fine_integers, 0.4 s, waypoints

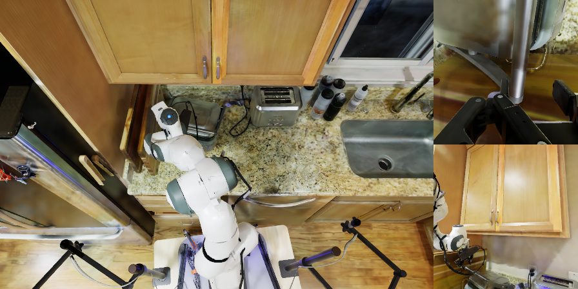R 657 218 226, 47 16 -87, -86 32 -40, 51. Camera -130 57 1438, 46 -6 -88, -13 -99 0
65666,21828,22613,-15775,21162,-2071,5107

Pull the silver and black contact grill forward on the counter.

69834,22789,16421,-15439,20613,-1429,5079
